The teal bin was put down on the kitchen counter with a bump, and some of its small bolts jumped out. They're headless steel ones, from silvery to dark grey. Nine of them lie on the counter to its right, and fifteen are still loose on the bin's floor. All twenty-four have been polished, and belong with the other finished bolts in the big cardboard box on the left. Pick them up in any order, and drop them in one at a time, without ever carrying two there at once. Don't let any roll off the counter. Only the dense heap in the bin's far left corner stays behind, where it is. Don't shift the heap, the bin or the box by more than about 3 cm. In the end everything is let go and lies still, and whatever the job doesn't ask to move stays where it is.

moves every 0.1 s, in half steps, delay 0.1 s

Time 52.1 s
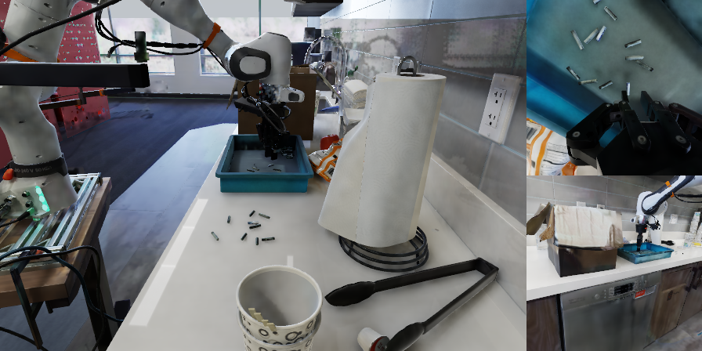C523 R508582490497600499439499579026e405463467

R505524495503496495500
R506524497503496495500
R506524497
R506522497503496495500
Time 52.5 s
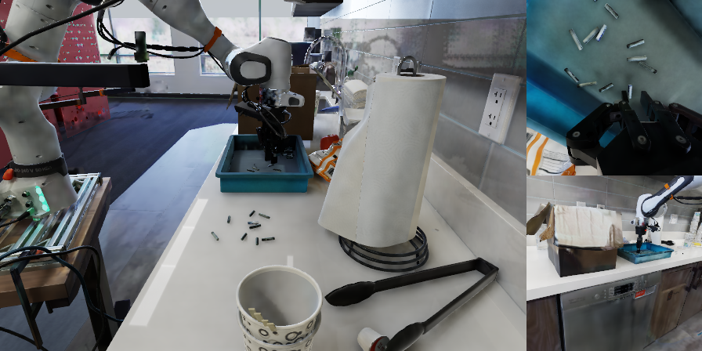C523 R508585489497600499439499579026e406464467

R506522497503496495500
R506516497501498496500
R506512497501498496500
R507508497503498493500
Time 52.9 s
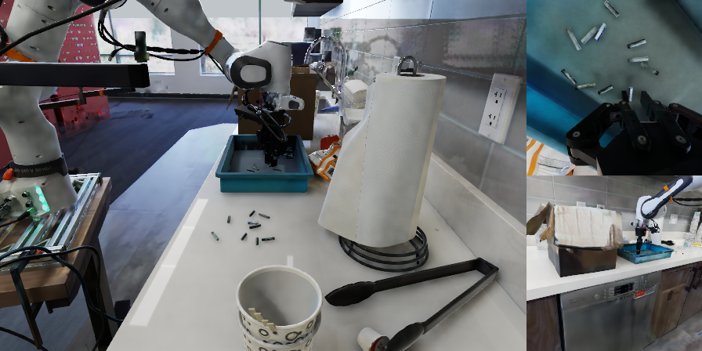C523 R508587489496600499439499579026e407465467

R507506497503498493500
R507506497503498493500
R506506497
R501506496
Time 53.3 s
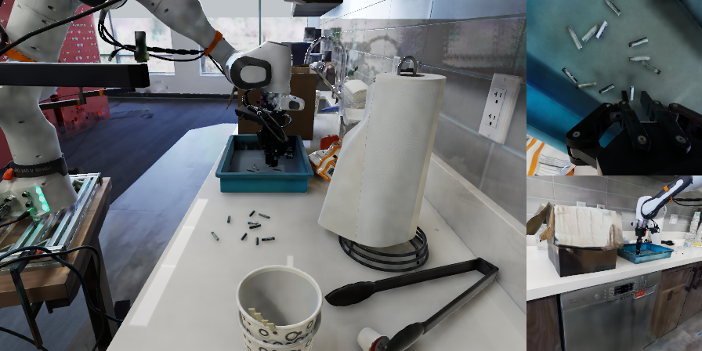C523 R509587489498600499439499579026e407465467

R500504498
hold
hold
R496500501
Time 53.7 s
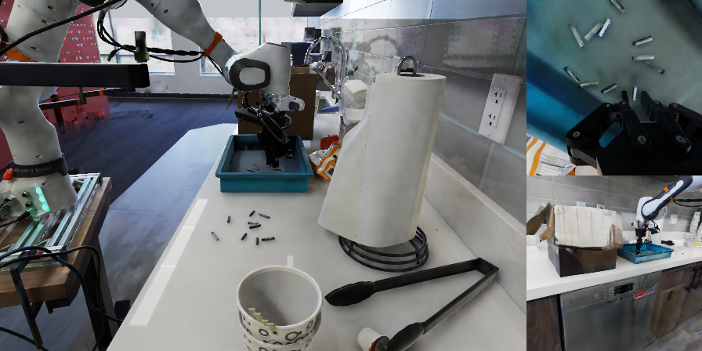C523 R509588489499600499438500578026e407465467

R494500501
R494500501
R494500501
R494500501
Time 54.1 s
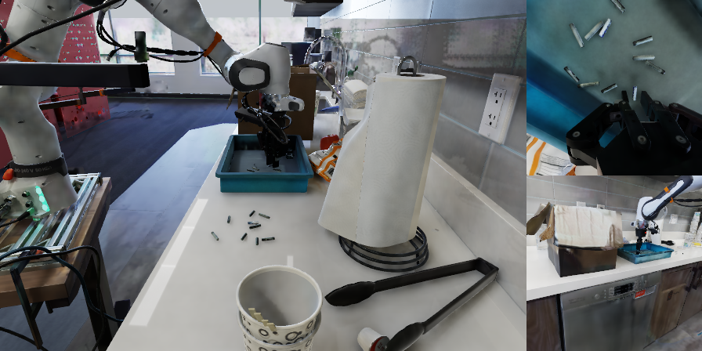C523 R509588489500600500438500578026e407465467

R494500501
R494500501
R494500501500500502474
R494500501500500502474
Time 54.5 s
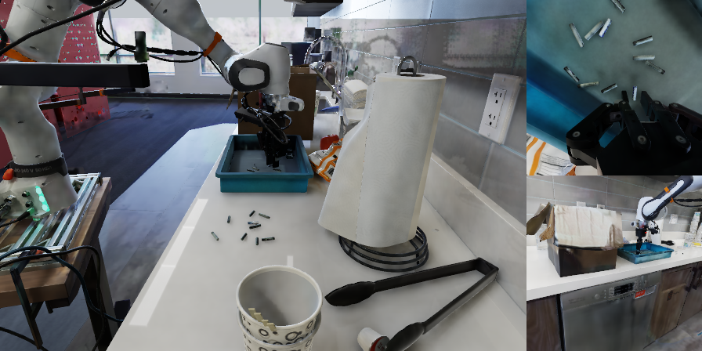C523 R509588489500600500438500578024e407464467

R494500501500500502478
R496500503500500502488
R498476502
R498456502
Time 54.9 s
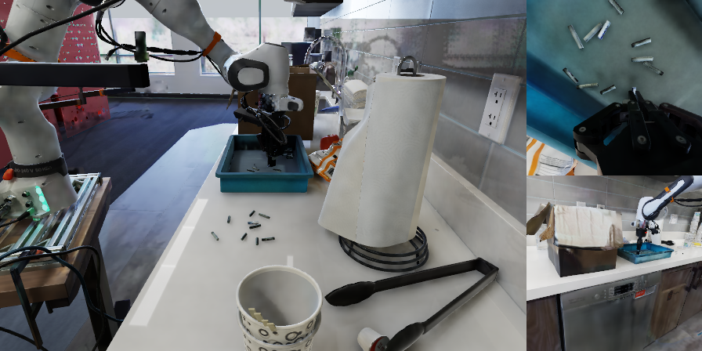C523 R509588489500600500438500578005e406464467

R498418511
R499380518502498500496
R499348539505496495496
R499332557507494493496
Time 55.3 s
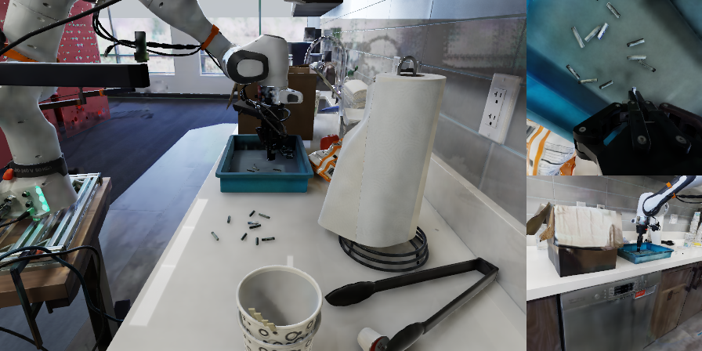C523 R508580490500600500437500578005e403461467

R496334578509494492496
R493342593509492492496
R493356605508492490496
R497368615510490488496
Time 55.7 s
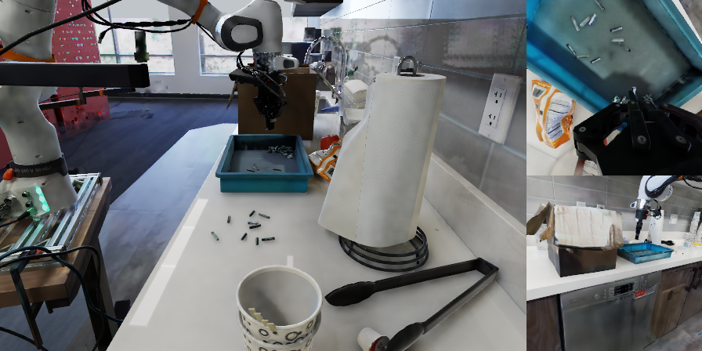C523 R507558501505600504434500575005e395454467

R497376625510492488496
R498382629510492488496
R498386633510492488496
R499390636512492486496
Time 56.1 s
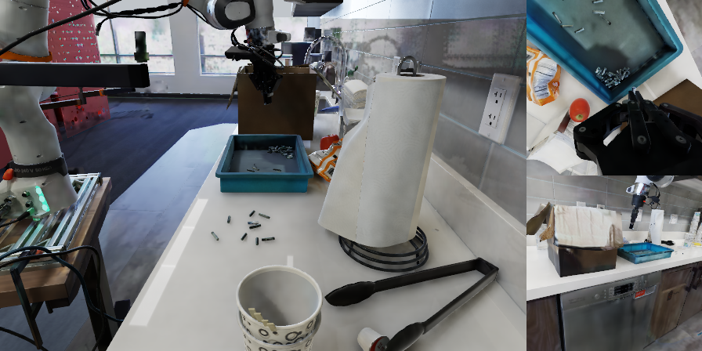C523 R506542519513599510429502570005e388450470

R500394638512494486496
R500396640512494486496
R504396642511494484496
R506396641511494484496
